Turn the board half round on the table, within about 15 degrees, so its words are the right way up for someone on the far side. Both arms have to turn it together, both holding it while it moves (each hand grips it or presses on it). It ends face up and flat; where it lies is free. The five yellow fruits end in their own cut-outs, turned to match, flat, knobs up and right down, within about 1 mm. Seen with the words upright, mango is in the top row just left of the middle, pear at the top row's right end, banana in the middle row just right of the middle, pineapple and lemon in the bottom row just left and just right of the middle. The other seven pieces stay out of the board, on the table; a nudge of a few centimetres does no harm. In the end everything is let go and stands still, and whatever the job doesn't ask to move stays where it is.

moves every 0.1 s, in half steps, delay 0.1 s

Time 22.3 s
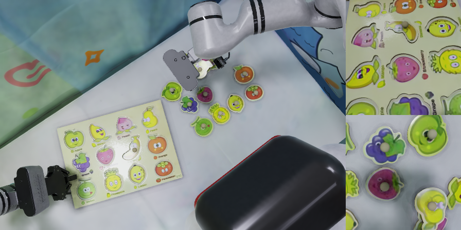C580 R528704328517597520440494580023e564615319 L437714246545587522522513403000e440627199

R459536465496498495500
R464538468496498495500
R480532483
R490524490
R498516499
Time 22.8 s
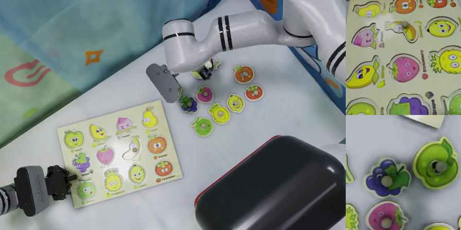C580 R521712323520596518439498579023e555618313 L437714246545587522522513403000e440627199

R498512499
R501508498
R501506498
R502504501500500500477
R500502500500500500477
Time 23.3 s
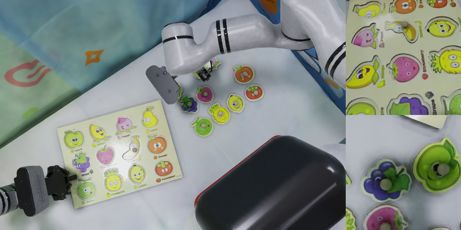C580 R521714322520596518439498579013e555619313 L437714246545587522522513403000e440627199

R502502501500500500487
R502502501500500500490
R502502501500500500490
R502502501500500500490
R502492501
R502484501
R497462498500498500490
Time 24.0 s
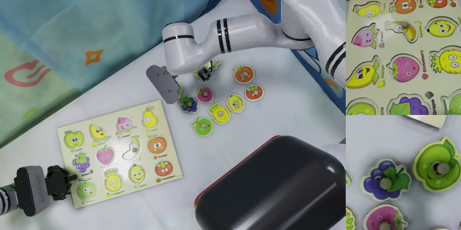C580 R522713323520596518439498579011e555618313 L437714246545587522522513403000e440627199

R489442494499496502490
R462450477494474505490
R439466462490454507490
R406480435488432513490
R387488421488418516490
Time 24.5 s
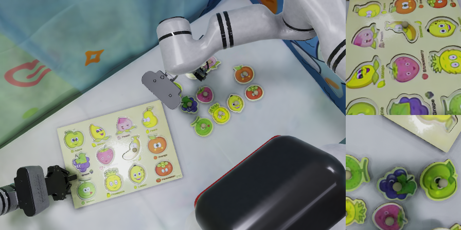C580 R513703317513598517421499562011e553614314 L437714246545587522522513403000e440627199

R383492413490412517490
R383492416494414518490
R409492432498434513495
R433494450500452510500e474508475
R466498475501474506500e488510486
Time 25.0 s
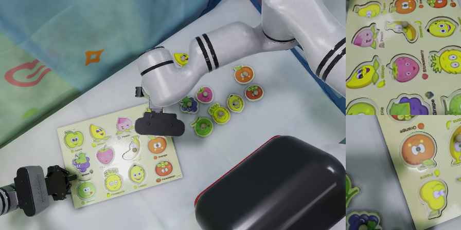C580 R486701299488599512401489493000e544612309 L437714246545587522522513403000e440627199

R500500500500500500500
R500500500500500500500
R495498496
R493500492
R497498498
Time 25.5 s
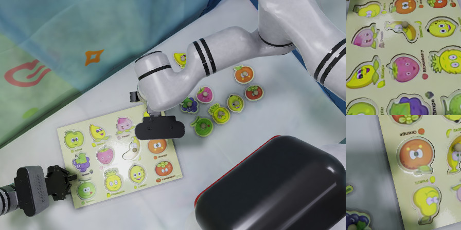C580 R485702298487598511401488491000e544613308 L437714246545587522522513403000e440627199

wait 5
R504504498498500499500
R507508498495500496500
R519526494490500490500
R528542493485502484500
R529552492485502484500
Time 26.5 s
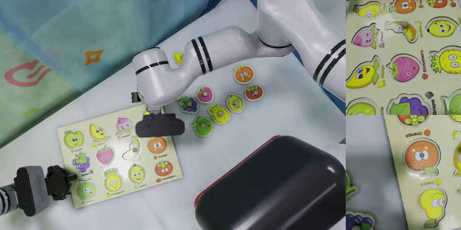C580 R488706297493600506401494490000e543615307 L437714246545587522522513403000e440627199

R523552490488502486500
R514542488492502491500
R504528491
R499518494
R501516498
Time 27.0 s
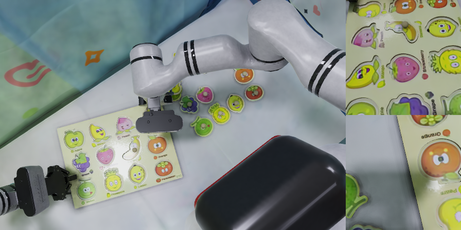C580 R490715296500600500400500491000e541618303 L437714246545587522522513403000e440627199

R503514500
R503512500
R503508500
R503508500
R503508500
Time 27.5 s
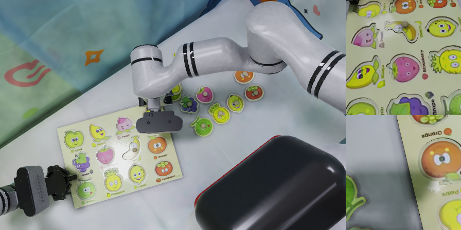C580 R490716296500600500400500491000e541619302 L437714246545587522522513403000e440627199

R503508500e499494502
R503508500e499494502
R503508500
R503508500
R503508500
R503508500
R503508500
R503508500
R503508500
R503508500
R503508500
R503508500
R503496500
R503486500
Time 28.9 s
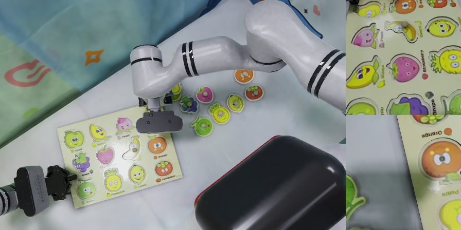C580 R490716296500600500400500491000e541617304 L437714246545587522522513403000e440627199

R502460504499498502500
R501438508
R509446542500492513521
R517462570499486522521
R534474608498484529517
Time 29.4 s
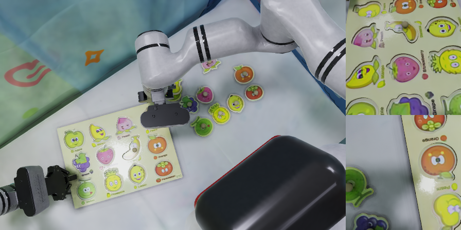C580 R492705302492600498402492483018e550613311 L437714246545587522522513403000e440627199

R535476621498480536500
R536484602500486527500
R528490573498494519500
R510494530497498510500
R508500513
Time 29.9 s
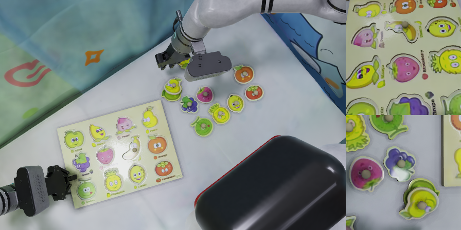C580 R498701322471596495409471471020e572612322 L437714246545587522522513403000e440627199

hold
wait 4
R501500496498498499500
R503502492496498499500
R511514476486496492500
R515524459477494488500
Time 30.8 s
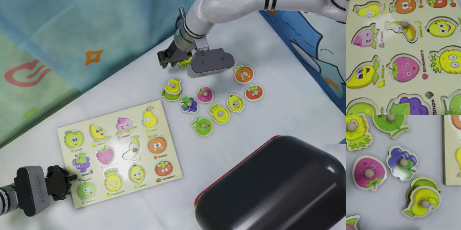C580 R499702320473596490409472471020e572613321 L437714246545587522522513403000e440627199

R514532448475494486500
R512536447474494488500
R509532462482496491500
R502524477489500494500
R498516486
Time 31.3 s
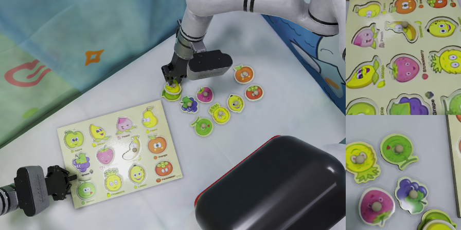C580 R502710311482595473407475473020e565617318 L437714246545587522522513403000e440627199

R497512490
R498512493
R498512496
R501510498
R503506500
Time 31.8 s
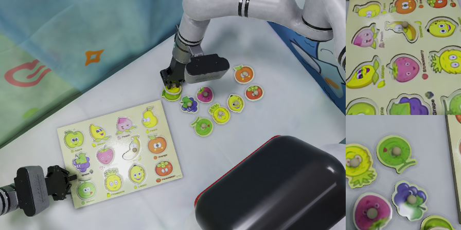C580 R502712310482594472407474473020e564619317 L437714246545587522522513403000e440627199

R503504500501498498480
R503506500501498498480
R503504500501498498490
R502504501500498500490
R502504501500498500490
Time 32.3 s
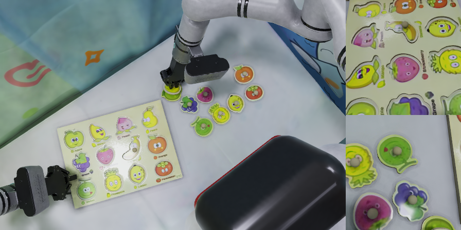C580 R502712309483594471407474472011e563619317 L437714246545587522522513403000e440627199

hold
hold
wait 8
R502494501
R502486501
R500464500503500500490
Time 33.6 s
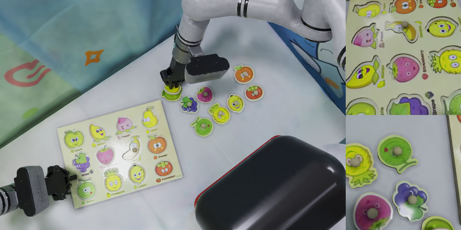C580 R502711309483594471407475472011e564618317 L437714246545587522522513403000e440627199

R497444498504498501490
R478452489516486505490
R461468479527480508490
R439484457538468509490
R427492451548460509490
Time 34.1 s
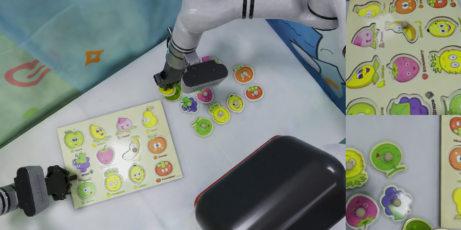C580 R495703305482597486412478458011e560613317 L437714246545587522522513403000e440627199

R420494440550456507490
R423494440548456503490
R442496454537468500490
R459498465526478499490e443504450
R482500487514488498490e473506472
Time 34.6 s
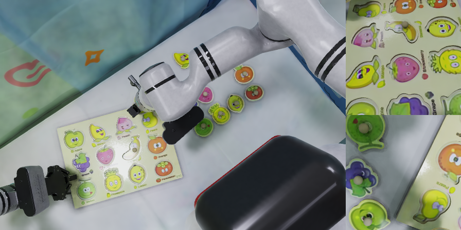C580 R479702294479597516429496429011e542610308 L437714246545587522522513403000e440627199

R493500492503496500490
R499498502
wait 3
R503502500
R505506496 L502500501
R521520486501496498490
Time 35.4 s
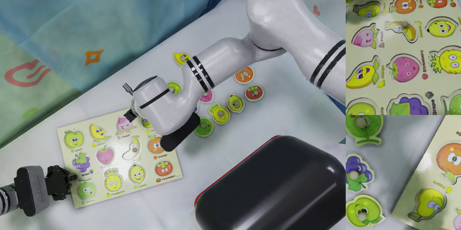C580 R479702292479596517430497428011e540612306 L437714246545587522522513403000e440627199

R532532474
R532540471 L500504497
R525542476500496500490 L498506496
R516534485 L496506499
R507524490 L494508498
